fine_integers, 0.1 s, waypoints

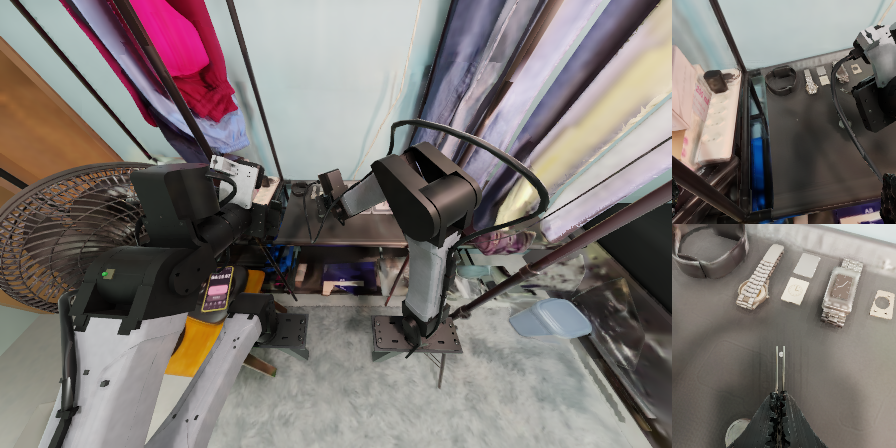R 426 55 71, 74 29 -61, 36 -93 -1, 4. L 202 181 280, 90 -4 -43, -13 -97 -19, 94. Camera -96 -4 564, 64 3 -77, 3 -100 -2
42614,5531,7106,-26331,-4776,-12931,367,20232,18148,27955,-25611,3307,-16230,9356

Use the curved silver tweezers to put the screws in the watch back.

38804,6063,5437,-26455,-5771,-12168,252,20222,18148,27870,-25631,3378,-16157,9392
